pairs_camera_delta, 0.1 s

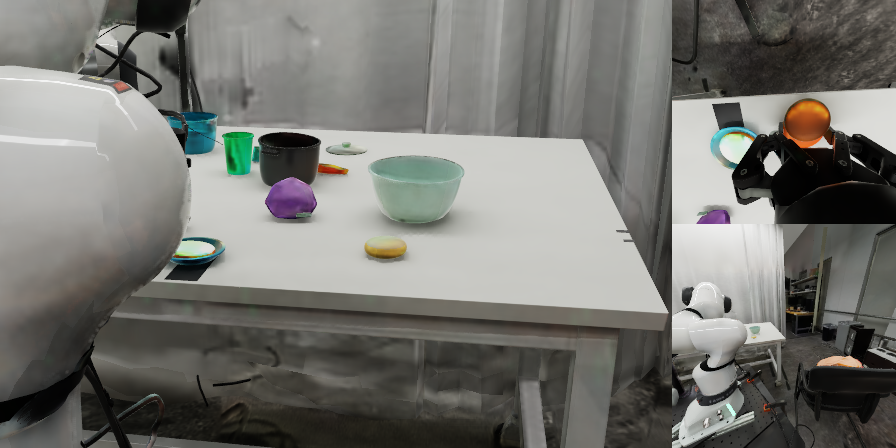R -329 47 1198, 1 95 32, -98 -6 19, 68. Camera 442, 0 -95 -33

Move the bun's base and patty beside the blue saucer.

position x=+0 y=+5 z=-2 rotation rx=-0.5 ry=+0.0 rz=+0.1 grip=-40
